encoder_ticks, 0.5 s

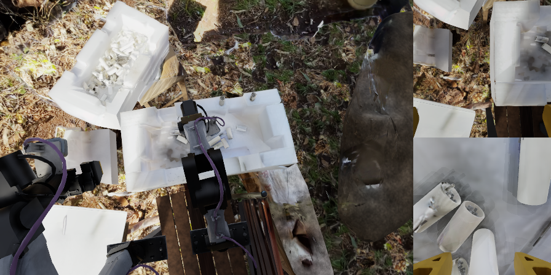R joints 5 124 78 -44 0 73, 378 -119 38, 0 0 -100, -93 -37 0, 44. L joints 12 77 98 -84 6 11, 275 194 385, 47 0 -88, 0 -100 0, 93. Camera 167 -130 973, 23 -3 -97, -16 -99 0
2101,3459,2931,1551,2048,2876,44,2189,2925,3168,1096,2112,2173,93

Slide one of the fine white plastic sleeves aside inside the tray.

2107,3441,2928,1530,2046,2891,0,2189,2925,3168,1096,2112,2173,93
